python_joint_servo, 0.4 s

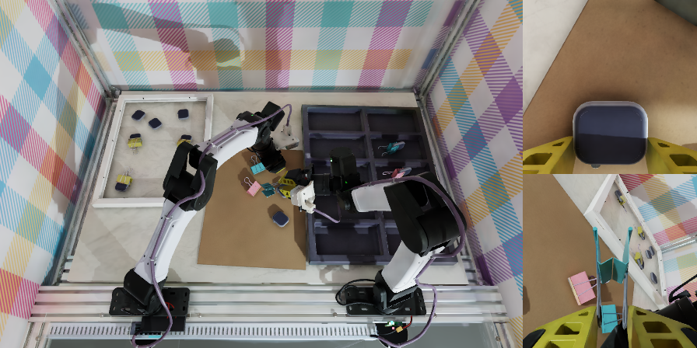R joints 21 98 36 31 -56 -85, 297 -45 111, 16 94 -30, 55 17 82, 17. L joints -34 141 119 -51 10 26, 432 -26 22, 13 -30 -95, -88 -47 3, 45. Camera -167 10 960, 51 0 -86, 0 -100 -1
right.servo_j([0.370, 1.717, 0.620, 0.549, -0.970, -1.490])
right.gripper.move(0.017)
left.servo_j([-0.598, 2.468, 2.079, -0.889, 0.177, 0.453])
left.gripper.move(0.045)

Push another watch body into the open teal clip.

right.gripper.move(0.000)
left.servo_j([-0.496, 2.234, 1.978, -1.253, 0.323, 0.607])
left.gripper.move(0.033)
